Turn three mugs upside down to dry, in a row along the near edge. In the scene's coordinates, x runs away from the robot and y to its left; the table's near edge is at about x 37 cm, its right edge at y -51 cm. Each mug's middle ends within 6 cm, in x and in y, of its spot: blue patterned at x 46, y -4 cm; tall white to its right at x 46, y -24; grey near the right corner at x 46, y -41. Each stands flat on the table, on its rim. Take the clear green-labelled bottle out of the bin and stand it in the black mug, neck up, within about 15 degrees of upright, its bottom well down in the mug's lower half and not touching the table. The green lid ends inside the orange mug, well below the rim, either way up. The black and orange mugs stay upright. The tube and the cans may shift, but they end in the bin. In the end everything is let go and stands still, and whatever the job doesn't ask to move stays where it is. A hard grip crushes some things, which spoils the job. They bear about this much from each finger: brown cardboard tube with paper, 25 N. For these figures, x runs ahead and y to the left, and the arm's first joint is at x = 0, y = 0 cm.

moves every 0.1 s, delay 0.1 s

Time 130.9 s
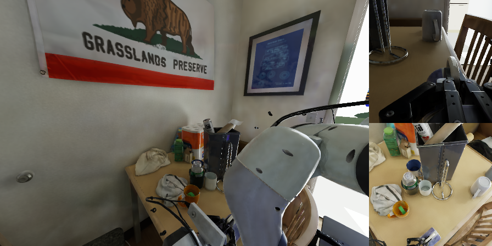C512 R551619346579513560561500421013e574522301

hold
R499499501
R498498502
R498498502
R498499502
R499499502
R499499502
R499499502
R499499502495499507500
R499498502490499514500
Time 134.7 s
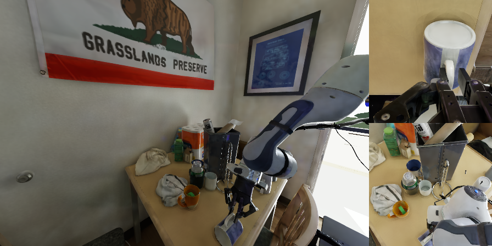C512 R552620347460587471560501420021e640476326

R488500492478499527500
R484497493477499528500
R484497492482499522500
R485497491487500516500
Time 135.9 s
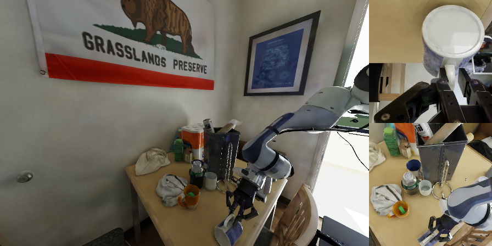C512 R549620344439563452561500421021e656489346

R500499503
R500499504
R500499504
R500500503
R501500502
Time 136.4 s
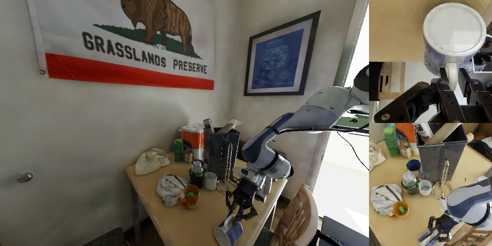C512 R549620344439563452561500421021e656490346

R502501501
hold
hold
hold
hold
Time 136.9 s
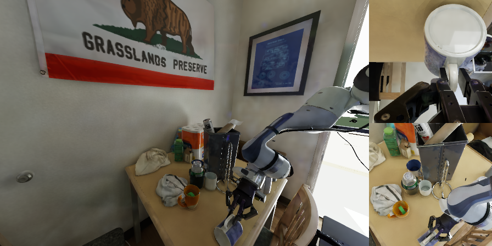C512 R549620344439563452561500421021e656490346

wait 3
R498500499
R496500497
R494500495
R494500496
R496500498
R497500500
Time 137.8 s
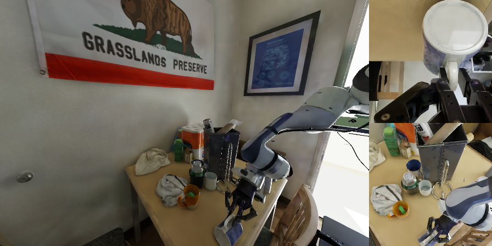C512 R548620343439563451562499422021e655490346

hold
hold
hold
R499500501501502500478
R499501501501501500478
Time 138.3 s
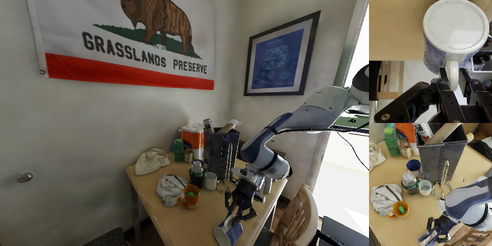C512 R547620343439562451562499421018e655490346

R499501501501501500482
R500500499501501500490
R500500499501501500490
R500500499500500500490
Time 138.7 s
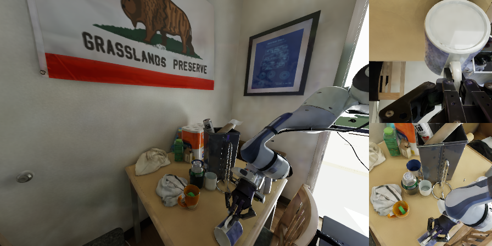C512 R547620343439563452561500421009e655490346

hold
hold
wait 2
R501493499503501496490
R500486499506502491490
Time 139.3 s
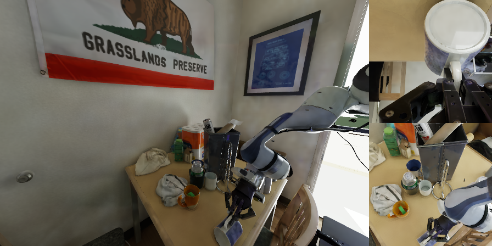C512 R547620343439564453561500421009e654488345

R502481501511503485490
R504478504515504479490
R511480509518504475490
R516483513519504472490
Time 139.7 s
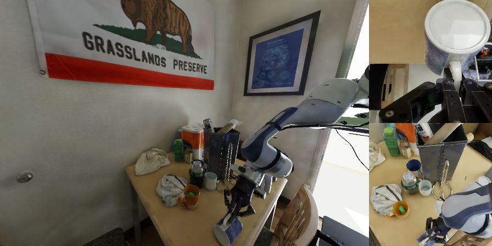C512 R546616344445574460558500419009e649482336

R521487519521504471490
R524488525521505471490
R527490531521506472490
R528491535520506473490
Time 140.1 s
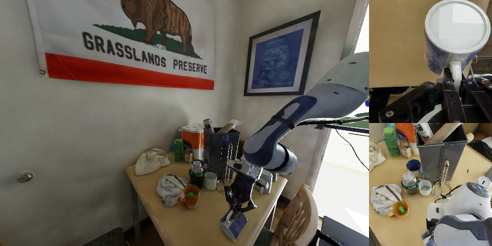C512 R552615348467591476556498417009e639472320

R529493537519507474490
R530495537518507475490
R530498536516507475490
R529498537515507475490
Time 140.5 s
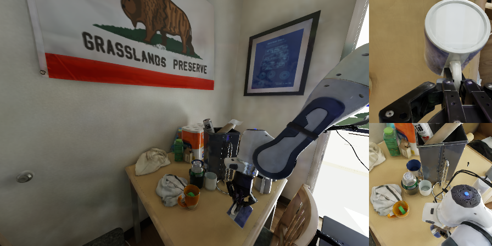C512 R561616356491599494552499415009e636470313

R526500538515507475490
R523502539515507475490
R520507537515507475490
R518511536515507475490
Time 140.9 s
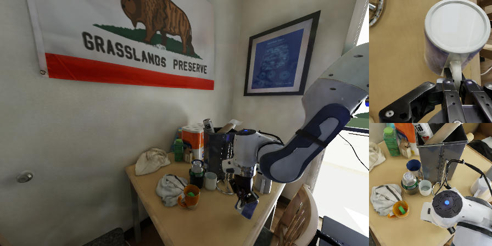C512 R571618365516598508548499413009e633472316

R515515534514507475490
R511517532514507476490
R505513527511506481490
R502513523510505483490
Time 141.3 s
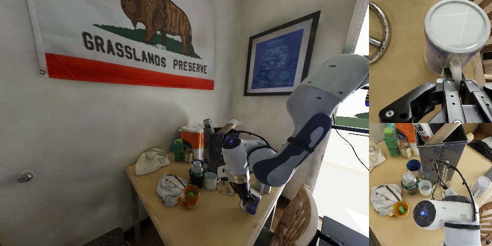C512 R577623371538591517544498410009e627477324

R501511521510505485490
R502509520510504485490
R501507518509504487490
R499503516508503490490
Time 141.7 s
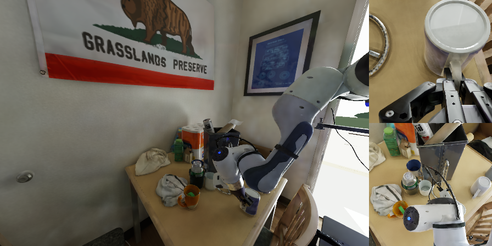C512 R578628373550584520541497409009e621483329

R499502515507502492490
R500503514507502492490
R501505514507502492490
R501507513506502492490
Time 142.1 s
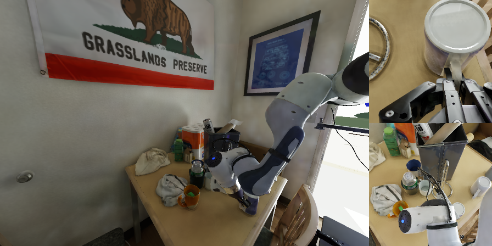C512 R578629374555581522540498408009e617486332

R500505512506502494490
R500503511505502495490
R500502511505501497490
R501501511504501497490
